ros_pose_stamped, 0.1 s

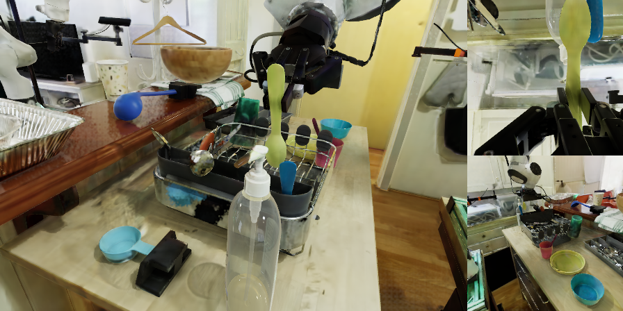R 493 265 298, 2 87 -50, -100 4 2, 18. Camera 399 615 390, 36 -82 -44, -91 -42 3
pose: {position: {x: 0.4927, y: 0.2655, z: 0.2975}, orientation: {x: -0.597, y: 0.626, z: 0.354, w: 0.355}}
gripper: {position: 0.0175}

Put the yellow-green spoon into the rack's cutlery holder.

pose: {position: {x: 0.5000, y: 0.2669, z: 0.2957}, orientation: {x: -0.595, y: 0.624, z: 0.349, w: 0.368}}
gripper: {position: 0.0000}
